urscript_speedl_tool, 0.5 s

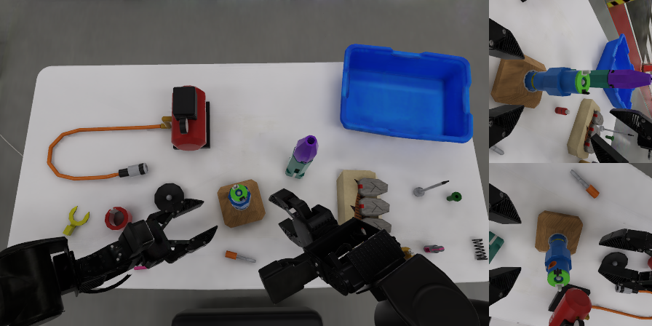R 67 674 89, -37 83 40, -36 -53 77, 55. L -89 737 84, 74 50 44, 51 0 -86, 57. Camera 849, -1 96 27, 100 1 0

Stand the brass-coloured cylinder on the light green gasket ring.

speedl(in_tool([-0.077, -0.113, -0.021, -0.68, -0.13, 0.91]), a=5) # right
rq_move(119) # right
speedl(in_tool([0.000, 0.000, 0.000, 0.00, 0.00, 0.00]), a=5) # left
rq_move(112) # left
